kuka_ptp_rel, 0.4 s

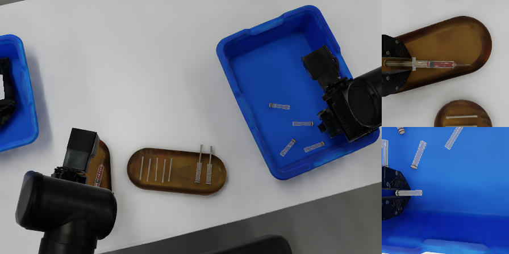R joints -33 -34 51 -61 -64 63 -25, 371 -353 19, 4 -20 -98, 20 -96 20, 9. L joints -15 5 -24 -77 -24 82 -33, 336 188 18, 0 0 -100, -45 -90 0, 19. Camera 255 -4 1021, 18 -5 -98, -25 -97 0

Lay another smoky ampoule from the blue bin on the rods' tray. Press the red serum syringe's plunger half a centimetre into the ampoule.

R: PTP_REL {A1 -0.07, A2 0.10, A3 -0.01, A4 0.03, A5 0.03, A6 -0.05, A7 0.07}
R: GRIP(0.0)
L: PTP_REL {A1 0.31, A2 0.07, A3 0.10, A4 -0.49, A5 0.40, A6 -0.15, A7 0.61}
L: GRIP(0.0)
